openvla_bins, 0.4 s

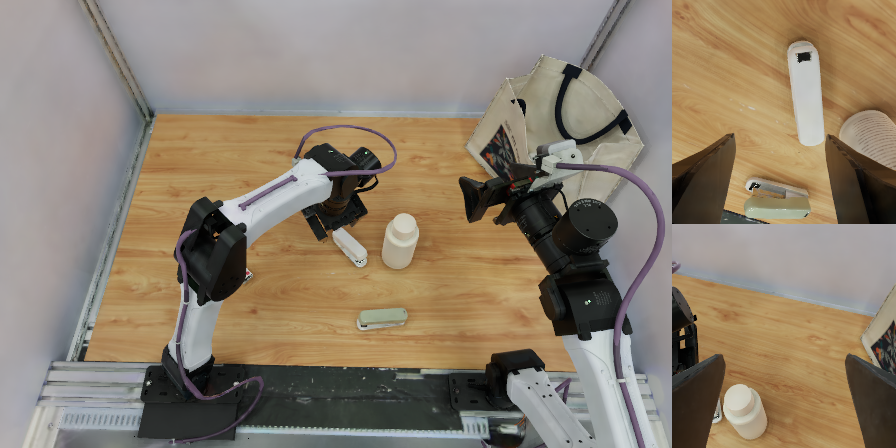R 251 -79 733, -34 -81 48, 94 -27 21, 92. L 0 9 978, -12 23 96, 85 -47 22, 66. Camera 970, -1 -50 -86

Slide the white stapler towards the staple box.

128 128 128 128 128 128 255 140 128 141 116 129 118 182
